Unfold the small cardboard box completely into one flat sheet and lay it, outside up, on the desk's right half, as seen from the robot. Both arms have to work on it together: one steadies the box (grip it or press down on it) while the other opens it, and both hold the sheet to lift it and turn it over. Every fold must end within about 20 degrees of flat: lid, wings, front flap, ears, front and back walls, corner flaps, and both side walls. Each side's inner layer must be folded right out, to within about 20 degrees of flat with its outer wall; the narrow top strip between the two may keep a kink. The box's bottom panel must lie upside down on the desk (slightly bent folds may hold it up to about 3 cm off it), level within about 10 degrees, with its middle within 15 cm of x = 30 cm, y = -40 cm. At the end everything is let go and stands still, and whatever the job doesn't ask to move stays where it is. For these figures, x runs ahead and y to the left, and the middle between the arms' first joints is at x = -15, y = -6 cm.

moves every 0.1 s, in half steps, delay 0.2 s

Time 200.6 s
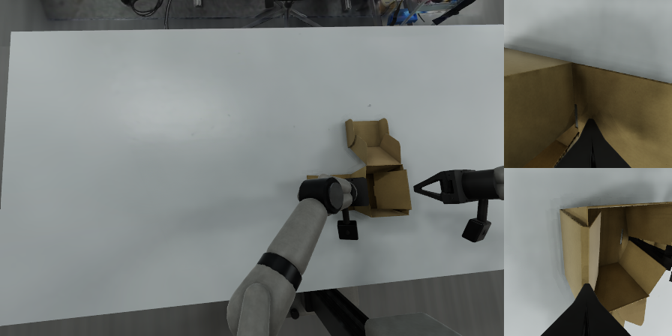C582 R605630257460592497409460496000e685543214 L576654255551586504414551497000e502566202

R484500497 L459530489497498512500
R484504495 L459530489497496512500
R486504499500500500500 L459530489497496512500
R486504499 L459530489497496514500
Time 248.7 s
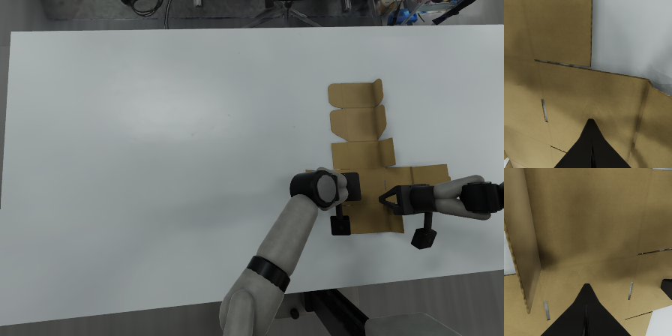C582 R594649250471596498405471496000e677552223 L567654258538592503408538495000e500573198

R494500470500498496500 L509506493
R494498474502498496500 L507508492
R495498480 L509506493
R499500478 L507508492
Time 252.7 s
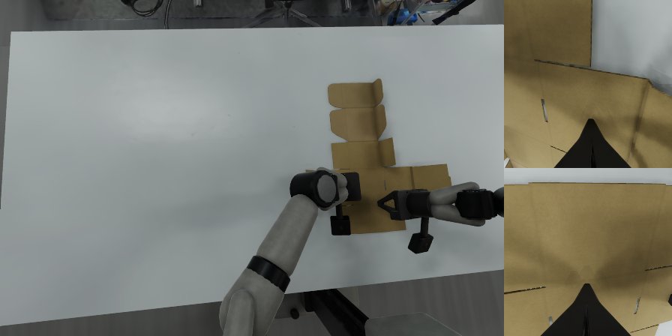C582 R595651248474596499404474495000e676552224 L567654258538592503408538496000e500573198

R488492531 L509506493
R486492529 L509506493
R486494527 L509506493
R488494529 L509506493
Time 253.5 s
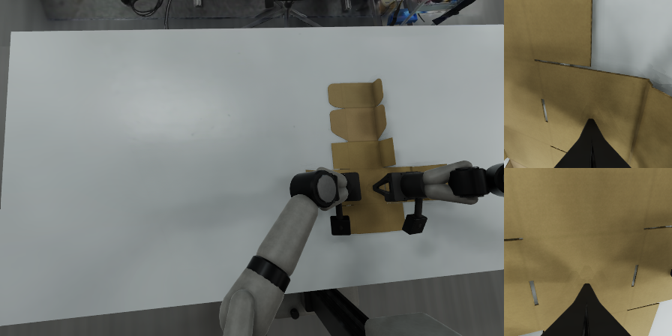C582 R592651259474596499404474495000e671554227 L567654258538592503408538496000e500573198

R492494532 L509506493
R492492530 L509506493
R492494530 L509506493
R490494529 L509506493
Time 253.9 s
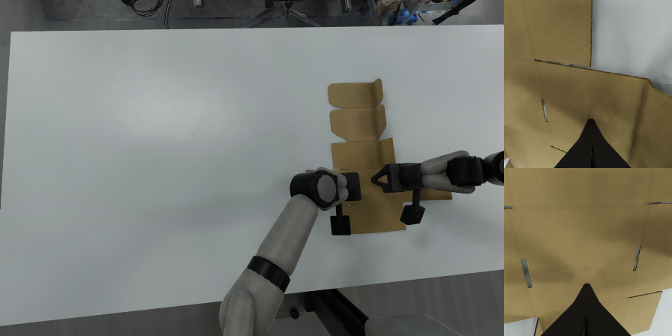C582 R592651265474597499404474495000e668556229 L567654258538592503408538496000e500573198

R490494529 L509506493
R491494521 L509506493
R494494524 L509506493
R498494526 L509506493
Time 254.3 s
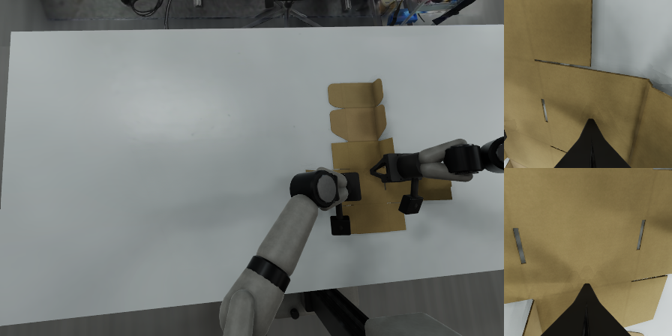C582 R591651270474597499404474495000e666557231 L567654258538592503408538496000e500573198

R500494532 L509506493
R500496530 L509506493
R498496530 L509506493
R498496530 L509506493
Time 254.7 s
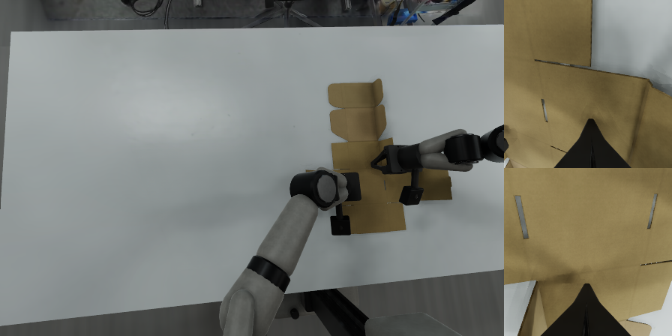C582 R593651275475597499403475495000e664558232 L567654258538592503408538496000e500573198

R498494530 L509506493
R495494518 L509506493
R503494508 L509506493
R516496503 L509506493
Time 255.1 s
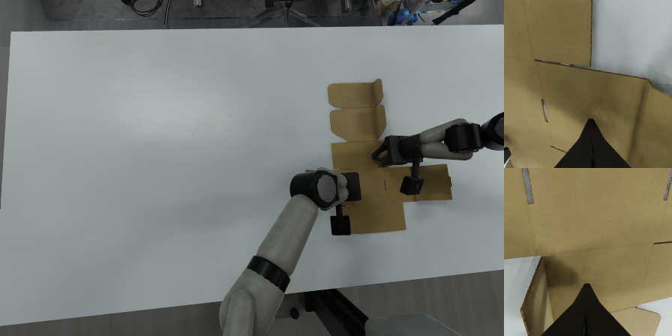C582 R594652281475597499403475495000e662559233 L567654258538592503408538496000e500573198

R526496506 L509506493
R534496506 L509506493
R532496504 L509508493
R530496504 L509506493
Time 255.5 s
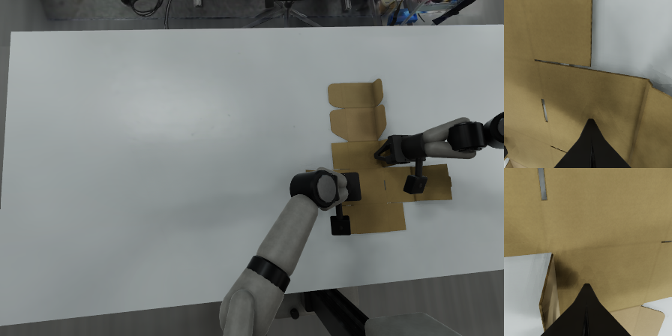C582 R598652281474597498404474494000e663559233 L567654258538592503408538496000e500573198

R526496504 L509506493
R524500504 L509506493
R526502504 L509506493
R530506502 L509506493
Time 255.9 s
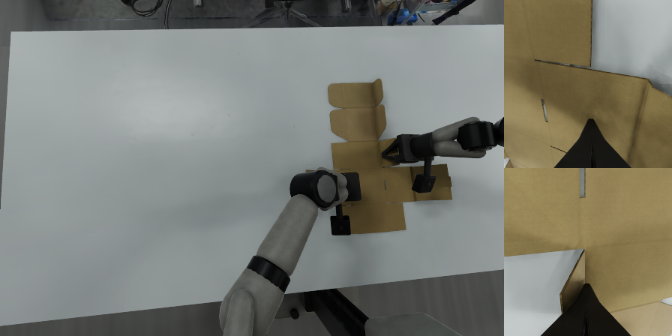C582 R603652281474597499404474494000e665559231 L567654258538592503408538496000e500573198

R526504504 L509506493
R518504503 L509506493
R512504503 L509506493
R498500504500502500500 L509506493
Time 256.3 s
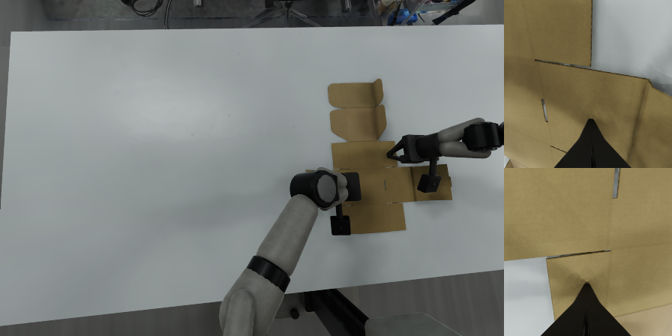C582 R607654281474597498404474494000e666559231 L567654258538592503408538496000e500573198

R486496505502504498500 L509506493
R476492504504504498500 L509506493
R468490506506504500500 L509506493
R462490500 L509506493
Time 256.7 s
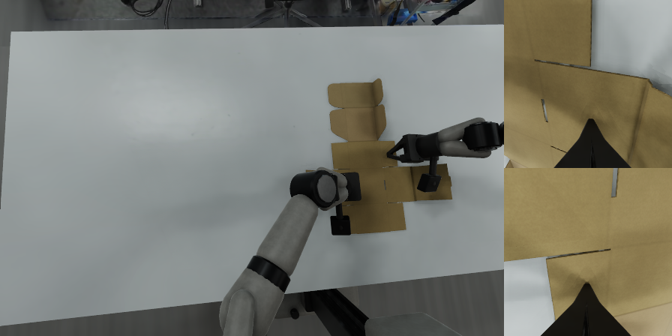C582 R606654282474597500403474496000e666559231 L567654258538592503408538496000e500573198

R462488500504502500500 L509506493
R470488500 L509506493
R472490504502500502500 L509506493
R473488516504502502500 L509506493
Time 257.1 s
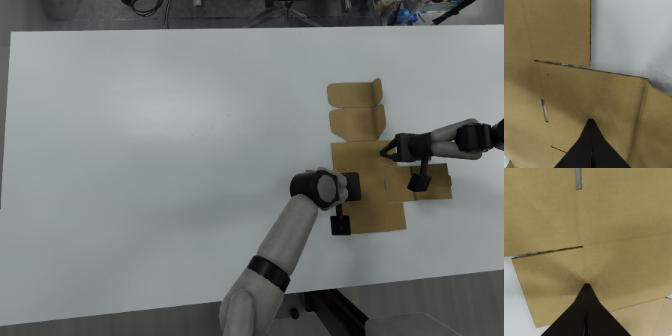C582 R600653282474597503403474498000e665559232 L567654258538592503408538496000e500573198

R470488522506502500500 L509506493
R470486524506504500500 L509506493
R470486524506504502500 L509506493
R470484524504504502500 L509506493
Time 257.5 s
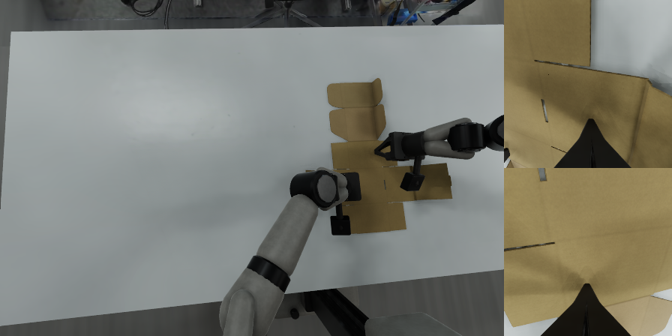C582 R596653285474596505403474498000e662560233 L567654258538592503408538496000e500573198

R479486519 L509506493
R481490521504502502500 L509506493
R484492527 L509506493
R486492533506504502500 L509506493
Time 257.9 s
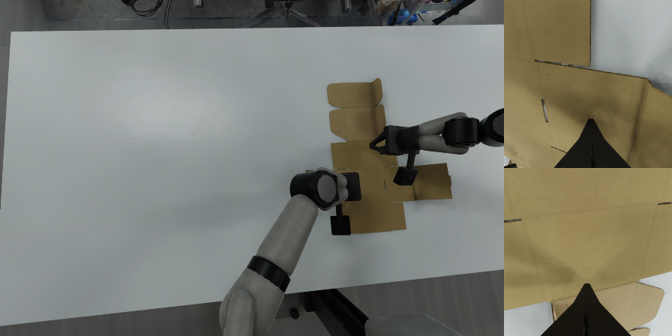C582 R592651288474596508404474499000e659561234 L567654258538592503408538496000e500573198

R484490531506504502500 L509506493
R482492529 L509506493
R484492533504502502500 L509506493
R484490523 L509506493
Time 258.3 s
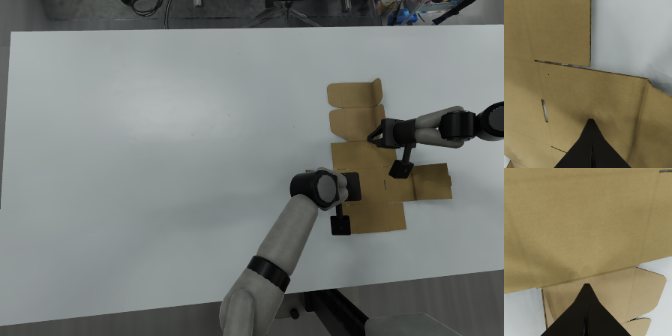C582 R591651295475596512403474501000e656562235 L567654258538592503408538496000e500573198

R489494519504502502500 L509506493
R498494526 L509506493
R502494532506502502500 L509506493
R502494530506502502500 L509506493
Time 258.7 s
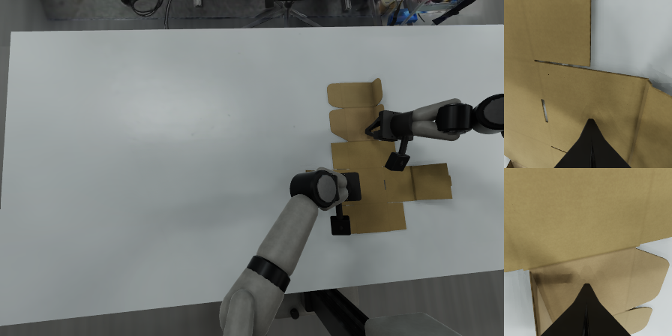C582 R591651300475596514403474502000e653563236 L567654258538592503408538496000e500573198

R498496528504502504500 L509506493
R498496528504502504500 L509506493
R507496516 L509506493
R514496505 L509506493
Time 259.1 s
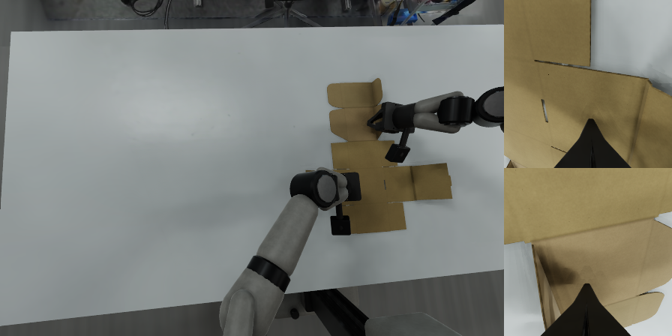C582 R593652306475595518404474503000e651564237 L567654258538592503408538496000e500573198

R524496504 L509506493
R534498504 L509506493
R534498504 L509506493
R532498504 L509506493
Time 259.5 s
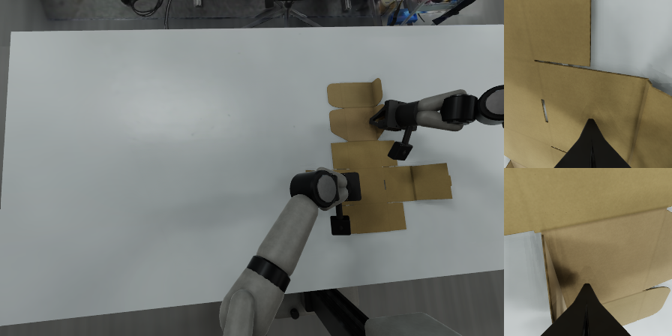C582 R596652306474595518404473503000e652564237 L567654258538592503408538496000e500573198

R518496503 L509506493
R516498503 L509506493
R522504501 L509506493
R532508502 L509506493
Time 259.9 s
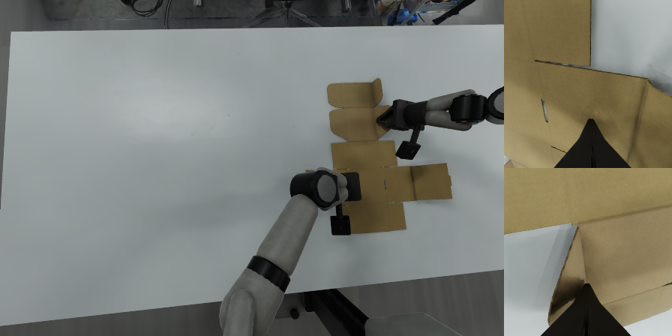C582 R600652306474595518404473502000e654564236 L567654258538592503408538496000e500573198

R532510504 L509506493
R524508504 L509506493
R504500502502504500500 L509506493
R490496503504506498500 L509506493
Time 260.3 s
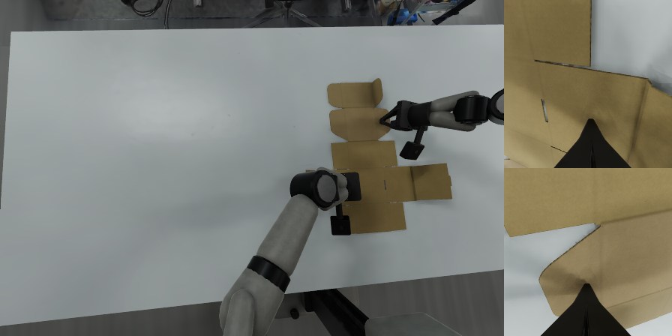C582 R603654307472594518404471502000e655564236 L567654258538592503408538496000e500573198

R482494503504506498500 L509506493
R472490502504504500500 L509506493
R468488500506504502500 L507506492
R466486502506504502500 L509506493
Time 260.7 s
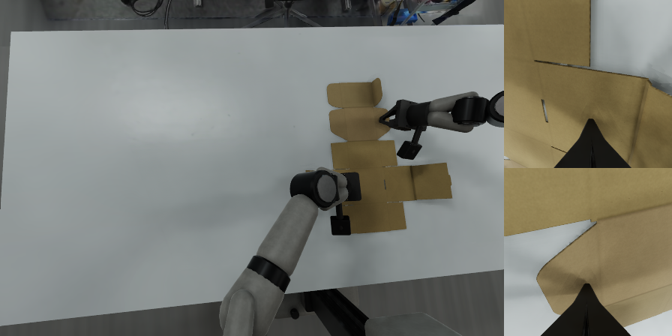C582 R602654307474594522404472505000e655564236 L567654258538592503408538496000e500573198

R468486500504502502500 L507506492
R475486510506504500500 L507508492
R473486514506504500500 L509506493
R469486518506502502500 L507508492
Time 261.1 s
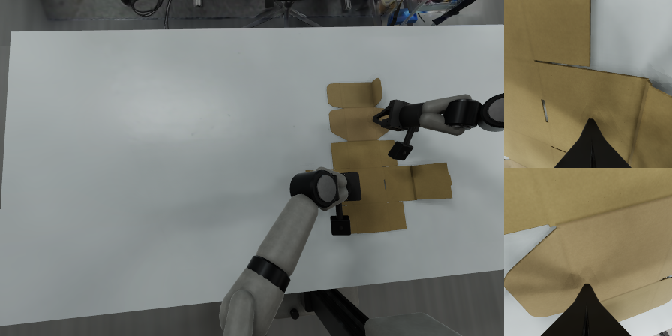C582 R597652308474593526404471507000e655564236 L567654258538592503408538496000e500573198

R467486520506502502500 L507506492
R470484526506504502500 L507506492
R472484524506506502500 L507506492
R475486520506504502500 L507508492
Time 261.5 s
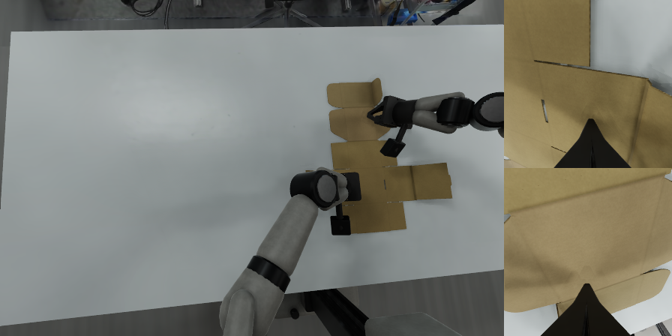C582 R591651311474592529405470507000e652565236 L567654258538592503408538496000e500573198

R488492523506504502500 L509506493
R500494530506506502500 L507506492
R504496532506506502500 L507506492
R500494532508504505500 L509506493
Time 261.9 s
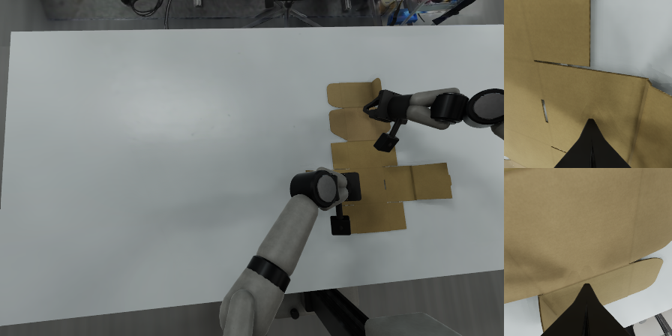C582 R590650316475591533405470510000e648566237 L567654258538592503408538496000e500573198

R496494532508504505500 L509506493
R498494532506504504500 L509506493
R495492520504502504500 L509506493
R502492506 L509506493
